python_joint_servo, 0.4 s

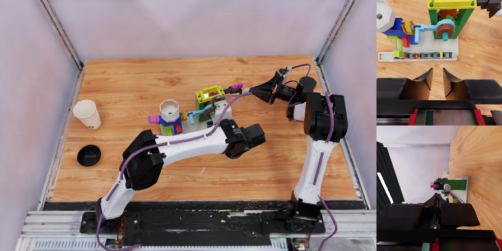R joints -10 131 68 66 -74 93, 467 -211 136, 44 90 1, -1 1 -100, 0. L joints -68 124 107 -65 -52 -80, 272 -61 123, 76 23 -61, 28 -96 -1, 27. Camera -179 3 955, 51 4 -86, 1 -100 -4
right.servo_j([-0.174, 2.292, 1.181, 1.156, -1.283, 1.626])
right.gripper.move(0.000)
left.servo_j([-1.181, 2.167, 1.864, -1.132, -0.911, -1.393])
left.gripper.move(0.027)

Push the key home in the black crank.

right.servo_j([-0.132, 2.290, 1.240, 1.121, -1.231, 1.593])
left.gripper.move(0.028)
